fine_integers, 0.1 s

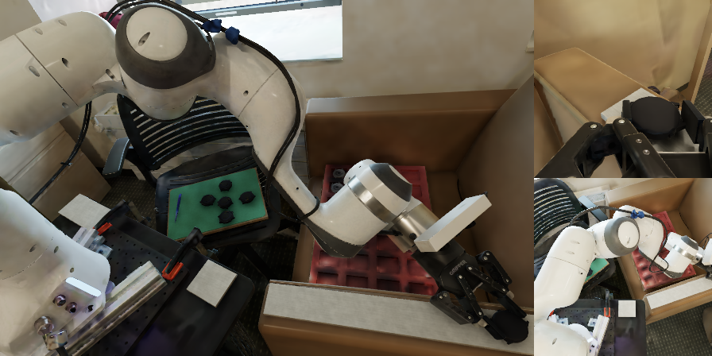R 322 -686 -35, -40 -87 -30, -91 41 1, 50. Camera 21 -546 545, 52 48 -71, 52 -83 -19
32214,-68645,-3452,10583,-16338,7739,4981

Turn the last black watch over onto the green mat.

32211,-68834,-3383,10546,-16384,7774,923
